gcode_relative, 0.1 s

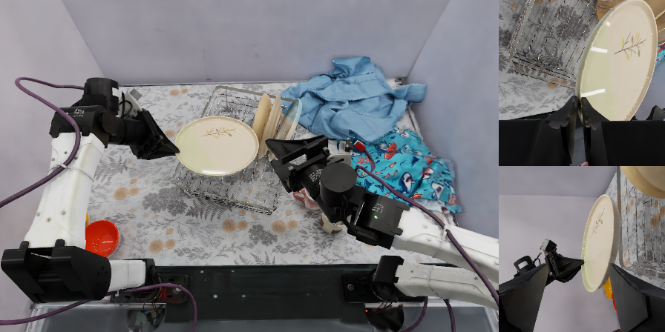R 236 -24 299, 89 42 -15, -9 -17 -98, 70. L 282 222 254, 46 -44 -77, 27 -75 60, 6. Camera -128 22 849, 52 2 -86, 0 -100 -2

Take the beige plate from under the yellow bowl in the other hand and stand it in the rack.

T1 G91 G1 X0.0 Y0.0 Z0.0 A0.0 B0.0 C0.0 S70.4
T2 G91 G1 X0.0 Y0.0 Z0.0 A0.1 B-0.1 C0.1 S0.0
